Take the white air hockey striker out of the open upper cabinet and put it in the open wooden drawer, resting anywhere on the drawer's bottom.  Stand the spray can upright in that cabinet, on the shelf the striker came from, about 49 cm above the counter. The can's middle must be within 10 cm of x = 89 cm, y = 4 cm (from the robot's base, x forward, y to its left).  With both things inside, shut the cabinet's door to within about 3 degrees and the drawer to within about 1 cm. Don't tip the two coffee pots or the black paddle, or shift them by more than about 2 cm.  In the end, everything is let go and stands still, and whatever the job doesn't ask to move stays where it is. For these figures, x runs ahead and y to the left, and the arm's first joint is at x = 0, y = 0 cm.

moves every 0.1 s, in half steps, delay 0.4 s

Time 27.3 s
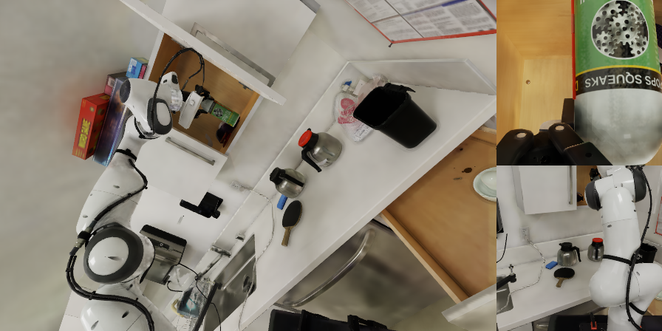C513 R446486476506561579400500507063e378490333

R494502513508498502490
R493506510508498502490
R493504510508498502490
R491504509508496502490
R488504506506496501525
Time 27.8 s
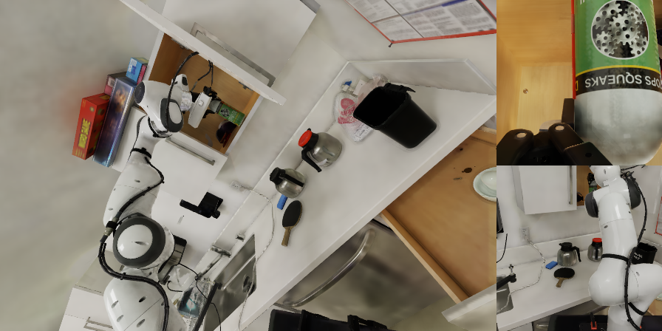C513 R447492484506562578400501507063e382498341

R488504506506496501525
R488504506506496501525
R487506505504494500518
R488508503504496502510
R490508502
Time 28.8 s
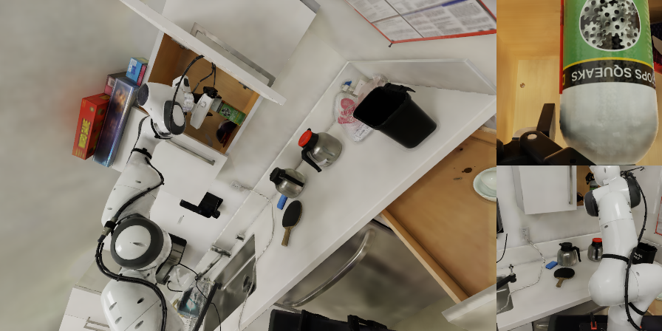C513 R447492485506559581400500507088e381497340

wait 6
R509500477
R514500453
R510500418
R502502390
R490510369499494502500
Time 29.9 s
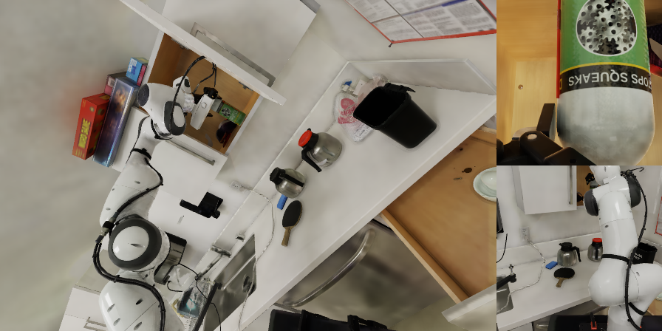C513 R446493485505558581400500507088e380495338

R482522356501490503500
R483542346505484503488
R484558339509480504488
R483572328515474505481
R483578319520472505489
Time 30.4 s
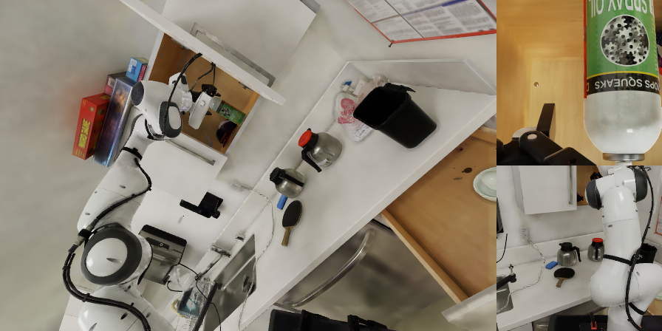C513 R450491473506556582400500507088e377487328

R487578310522470506480
R485576304524468505489
R482572305526466506479
R483568308528466507488
R498562315528468507479
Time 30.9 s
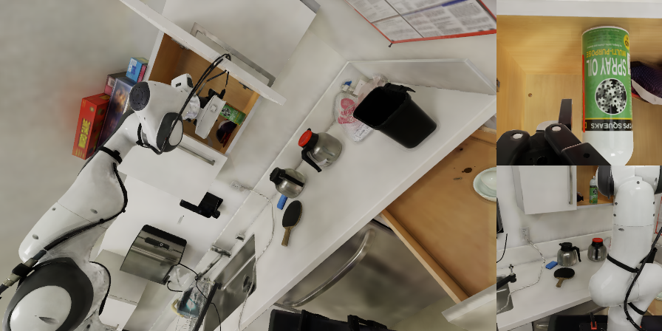C513 R452500446495550587400500495066e373476305

R512556322528470507486
R538548332526476506479
R560542342524482505486
R583536360522488506484
R601534378518492504492
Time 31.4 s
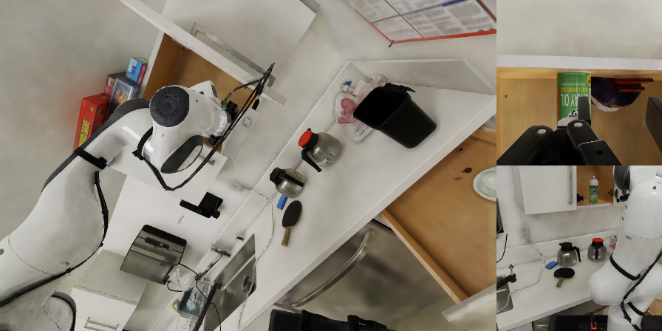C513 R455514412478536591403499477041e373473285

R615534398512496503486
R626536414506498501493
R637536431503498499489
R648540442500498500495
R660538463497498501493
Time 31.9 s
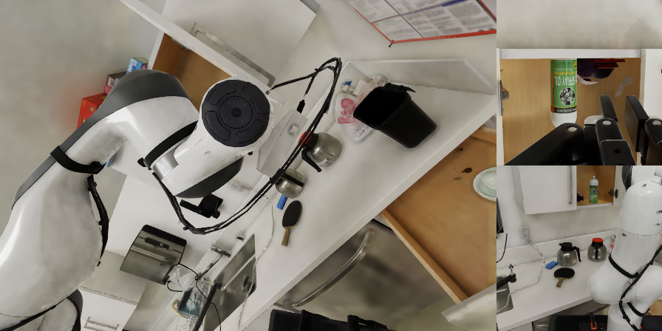C513 R466520382469518593405500469014e378475285

R667538485496496500500
R648532515493494501500
R626526538491492505500
R577518566491490505500
R539508585491490505500
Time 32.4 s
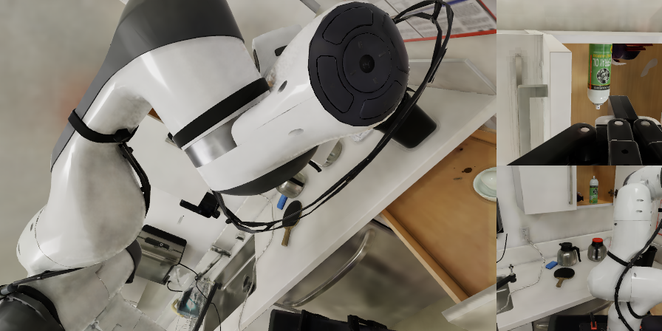C513 R491523368475509596403502474001e394483304

R501502596491490505500
R485496601493494505500
R469494587494498504500
R461492572496500505500
R456488541496500505500
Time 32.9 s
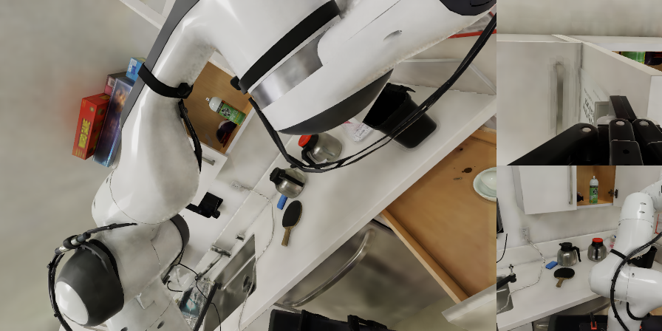C513 R509527377474510596404503474000e410495313

R454488513497502505500
R443488490497502505500
R432490481497502505500
R402490482496504503500
R374488486
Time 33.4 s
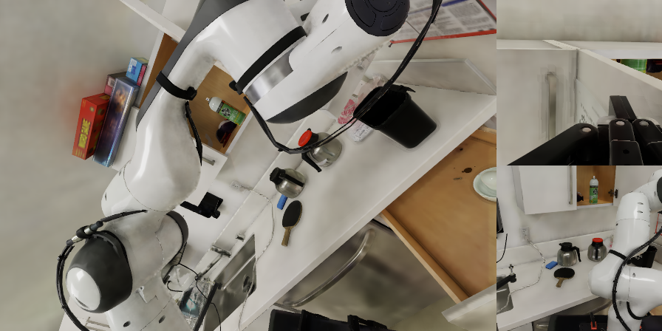C513 R503527392472511595404503471000e406495317

R354488494499504502500
R343486498
R343488503503504504500
R349492505
R347492513503504504500
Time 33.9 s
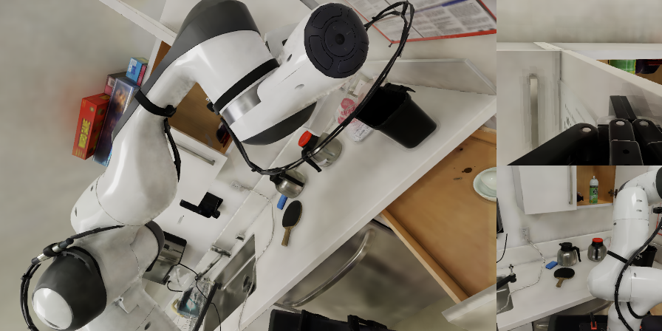C513 R492526392474513596404501473000e396486312

R346492521
R340490532
R339490540502500501500
R343492554502502501500
R349494561
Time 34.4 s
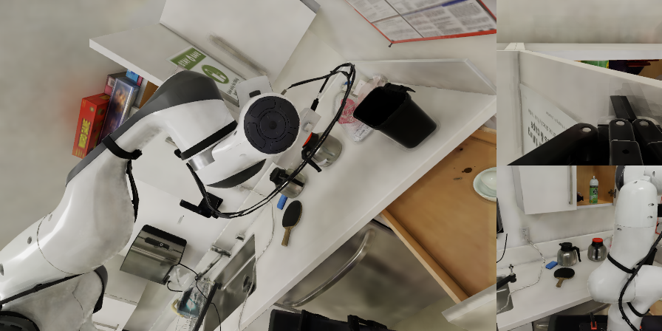C513 R470526396477513596403500477000e379475293

R361494573503504499500
R373498581
R387500592502504501500
R399502600500504500500
R413504612500506500500
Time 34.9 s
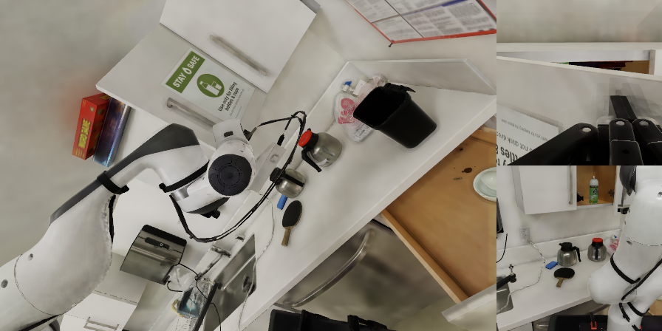C513 R443525408479513597402500479000e370473277

R426506622
R442508634
R458508648498506499500
R472508651499506497500
R481510651497506496500
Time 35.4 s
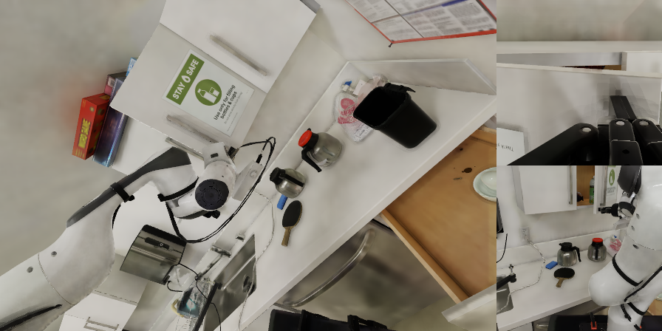C513 R421525426481511598402500481000e367473277

R492508632497506496500
R503506614499506497500
R510502585
R515498561
R517496544
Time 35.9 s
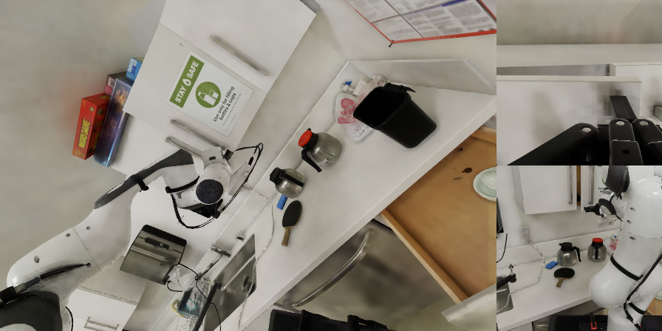C513 R410526448483511598401499483000e367473292

R515494534
R511492528
R510494525
R509494522
R508494520
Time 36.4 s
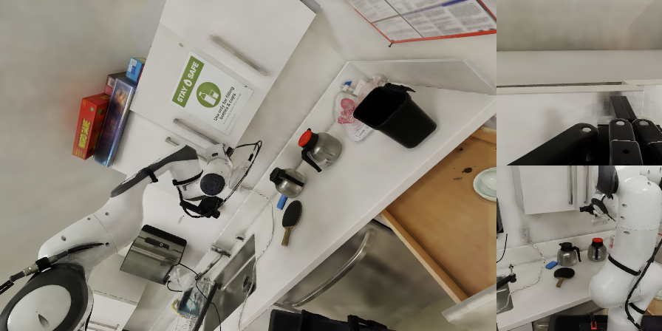C513 R409528459484512598401500484000e368475303

R509494518
R509494518
R508496515
R506498512
R504500506
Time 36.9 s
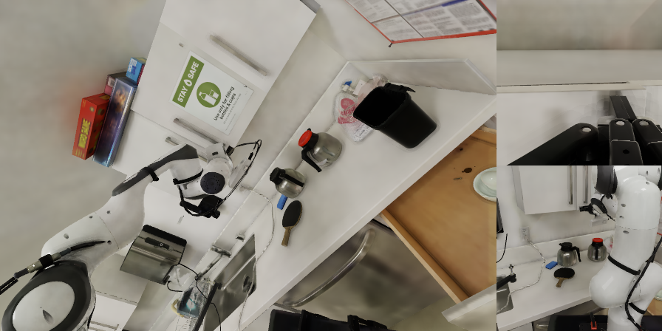C513 R409527460485512598401500485000e368475304

hold
hold
hold
hold
hold
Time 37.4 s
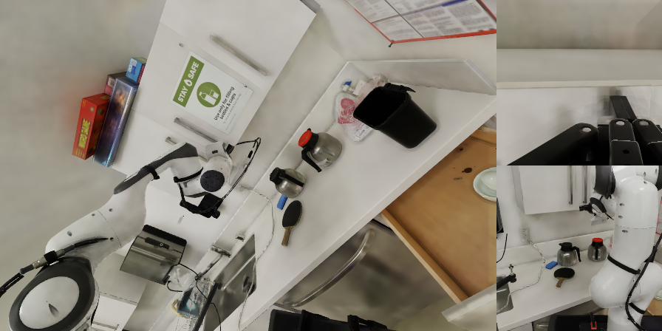C513 R410527463486512598401501485000e368475306

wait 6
R499500469
R503502439497500501500
R520518394493504501500
R534530359489506499500
R558550342485510499500
R574566336479512501500
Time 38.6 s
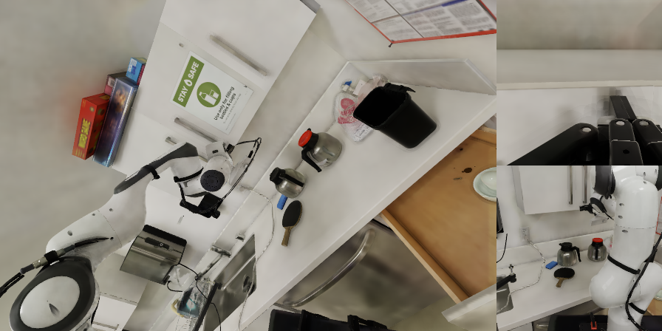C513 R411527462486512598401500486000e368475305

R583576340477514502500
R587582346475514501500
R586584353475516501500
R586584357475516501500
R583586358475516501500
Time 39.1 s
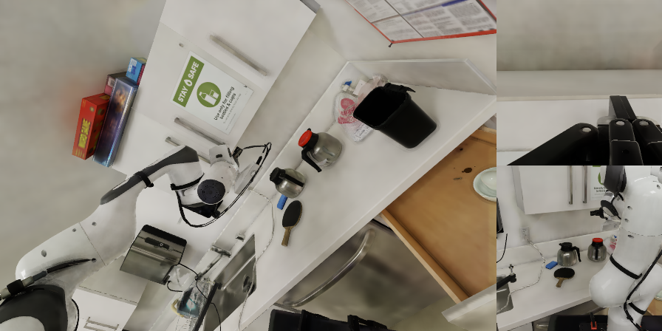C513 R423535441494521598400499494000e368473292

R583586358475514501500
R582588357477514502500
R579590358477514502500
R575592358479512503500
R572594359479512501500
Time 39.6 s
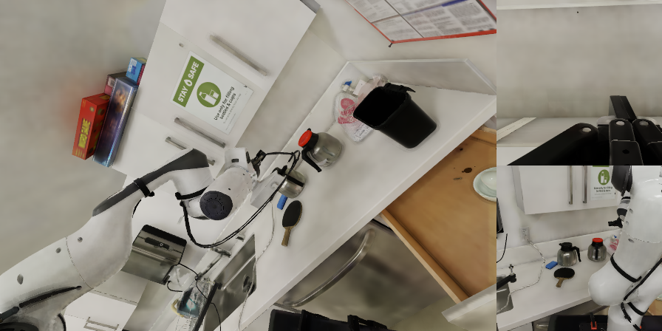C513 R442551415506536593400497507000e368473284

R571598361479510501500
R568602362481510502500
R566608363481506502500
R563612364481504502500
R561614363484502501500
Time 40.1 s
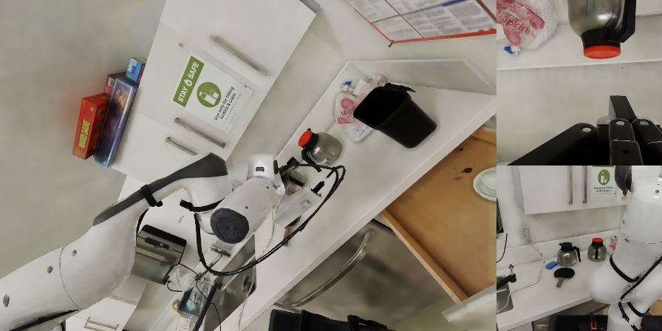C513 R460568389516549586402498519000e370473281

R560616365484502501500
R557620363484502501500
R557620363486502502500
R557622363487500500500
R559624364488500501500
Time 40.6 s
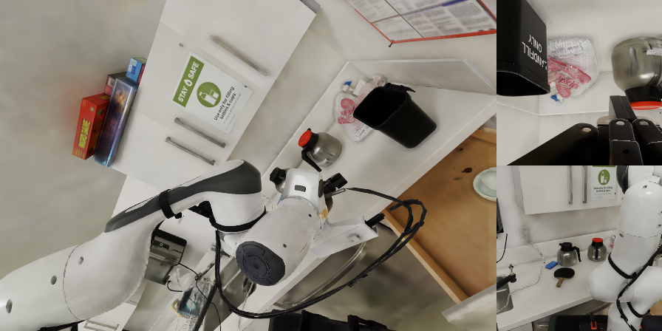C513 R473586362522559578404498529000e374474285

R557626363488500501500
R557630363490500502500
R557632363490500502500
R557634363490500502500
R554640368493500501500
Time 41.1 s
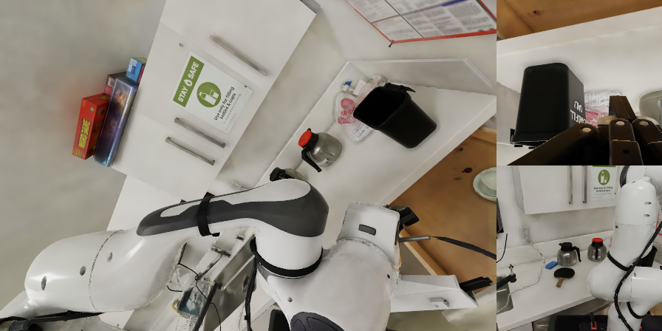C513 R482606336525565572406499534000e386478297

R551644376493500501500
R541654400
R533662423497498501500
R522664453
R516664472
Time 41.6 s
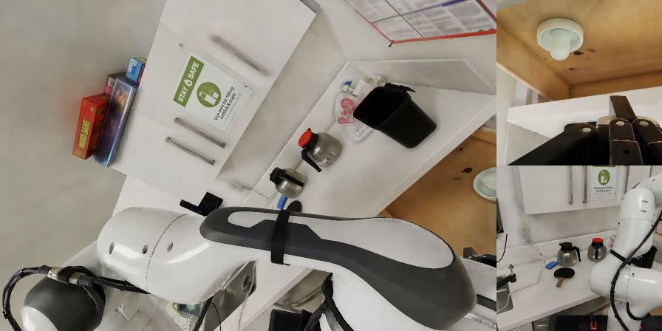C513 R491627310527570566407500538000e406491308

R511650496504494500500
R508636511504494500500
R509600528507496499500e541590511
R508568544508496497500e523564518
R507540550506498496500
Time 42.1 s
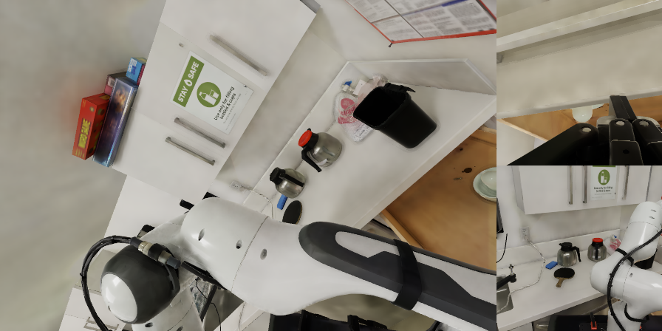C513 R495653296527574562408501539000e425511311

R504522553505498498500
R500512573506494496500
R498510588508492497500
R497510614510490498500e485512540
R495510644512486497500e481514549
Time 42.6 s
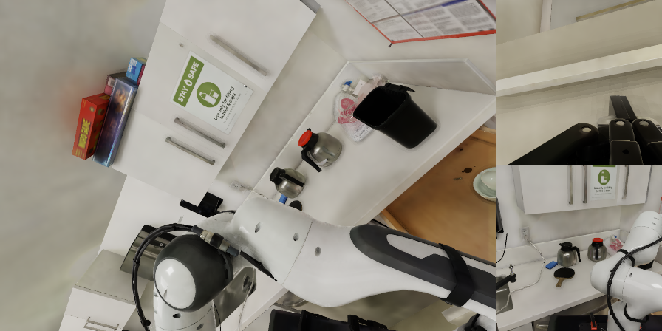C513 R496668302525573563407500538000e431524314

R496510671514482498500
R493510685517480497500
R494510688518480500500
R493510681518480500500
R492512674517480502500e483532545
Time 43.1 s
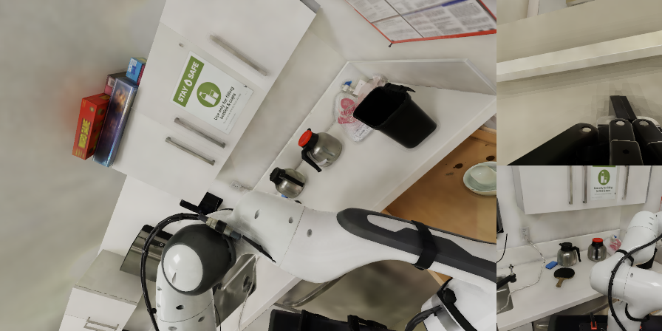C513 R496668316523571566405501533000e428525320

R493512667515482501500e483538545
R494514666515482501500
R495514668517482502500
R493514658514484502500
R494514646514488502500
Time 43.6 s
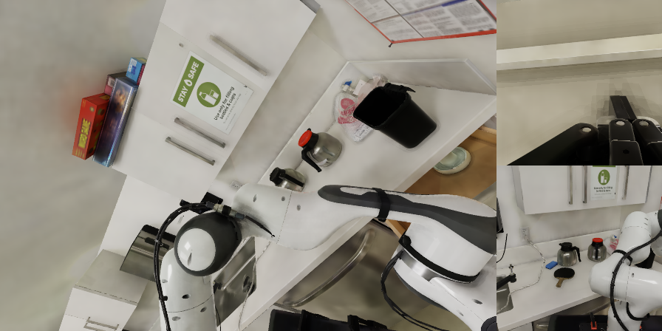C513 R496668347516566574402501520000e423528330

R497514618510492503500
R496514596507496503500
R498514568e490530520
R499514548e492526516
R501514536
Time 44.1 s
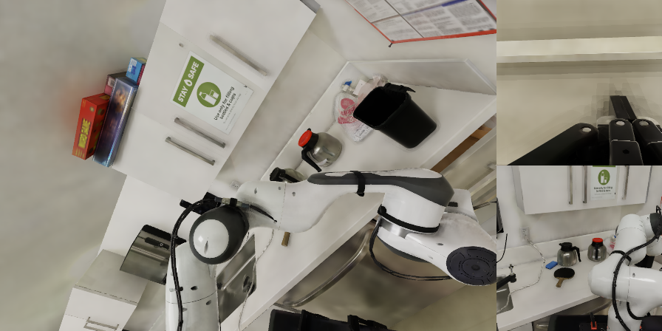C513 R495668374508561579400501509000e420533337

R500514529
R501514525
R501514525
R500514522
R500514522
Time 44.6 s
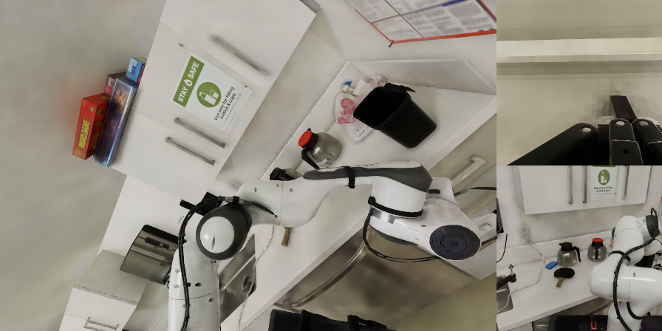C513 R495669385506559580400501507000e418535340

R502504492502502501524
R500494467504502502524
R501484434504502502540e505486489
R497474405504502502540e509476482
R490470400505500503540
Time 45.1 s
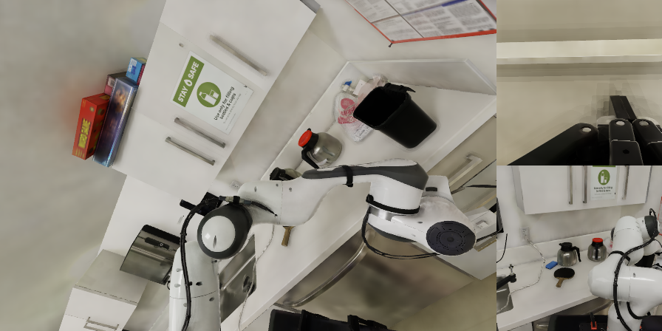C513 R495669387506560580400501507001e417536341

R483470410505498503540
R478474445505498503533
R478478472506496501524
R478482490506496501515
R478486494506496501507
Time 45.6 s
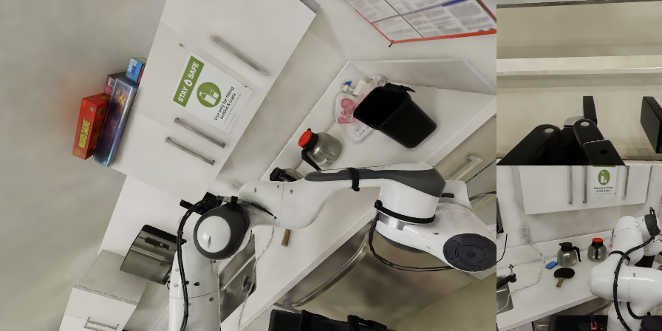C513 R498667375508561579400501509042e418535340

R478488494506496501500
R478490494506496501500
R483490494506498501500
R491492496
R496494498
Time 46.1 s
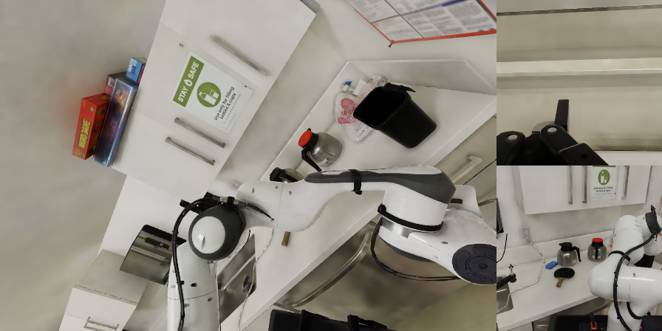C513 R497665371508561579400501510070e418533339

hold
hold
hold
R502504501
R502504501
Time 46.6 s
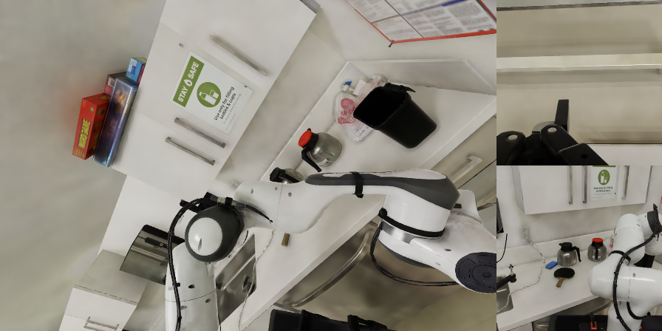C513 R495664370507558581400500508070e419531337

R503504499
R503504499
R503504499
R503504499
R503504499
